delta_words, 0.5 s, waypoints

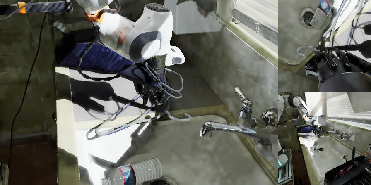R 40 616 972, -3 99 13, -85 -10 51, 40. Camera 637, 0 51 86, 100 0 0

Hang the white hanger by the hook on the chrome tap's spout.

R left 1 down 6 tipaway 0 open 1
